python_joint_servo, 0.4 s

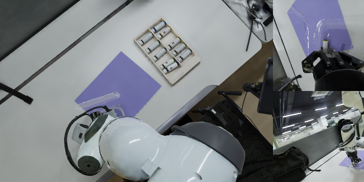R joints -4 30 18 -137 -97 155 32, 457 118 35, 33 -24 -91, -88 27 -38, 27. Camera 361 1 1001, 9 -8 -99, -66 -75 0
arm.servo_j([-0.068, 0.523, 0.319, -2.390, -1.685, 2.699, 0.562])
arm.gripper.move(0.027)

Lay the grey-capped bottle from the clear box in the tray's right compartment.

arm.servo_j([-0.067, 0.558, 0.312, -2.368, -1.695, 2.698, 0.565])
